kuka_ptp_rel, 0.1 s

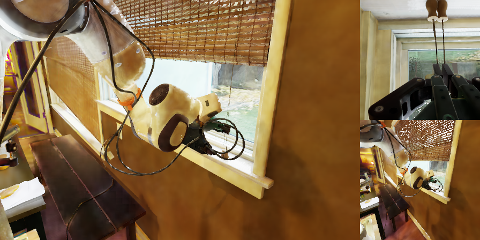R joints -1 13 -4 -136 0 209 2, 693 -58 357, 86 -7 -50, 9 100 1, 5. Camera 55 -464 636, 67 68 -31, 72 -70 2

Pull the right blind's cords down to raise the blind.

PTP_REL {A1 0.12, A2 -0.03, A3 -0.13, A4 0.01, A5 -0.02, A6 -0.02, A7 0.04}
GRIP(0.2)
